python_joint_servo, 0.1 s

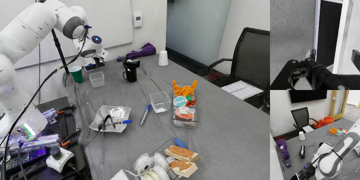R joints 11 58 41 -103 22 176 3, 472 581 73, -1 66 -75, -3 75 66, 65. Camera 252 -727 635, 33 75 -57, 89 -44 -7
arm.servo_j([0.195, 1.019, 0.718, -1.789, 0.385, 3.072, 0.059])
arm.gripper.move(0.065)

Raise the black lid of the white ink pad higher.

arm.servo_j([0.169, 0.997, 0.745, -1.824, 0.400, 3.075, 0.073])
